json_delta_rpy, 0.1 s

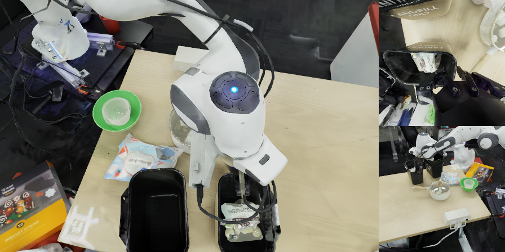R 775 -242 147, 22 0 -97, -37 92 -9, 39. Camera 728 -449 765, -20 41 -89, 90 43 0

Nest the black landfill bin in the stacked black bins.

{"arm": {"grip": 0.00}}
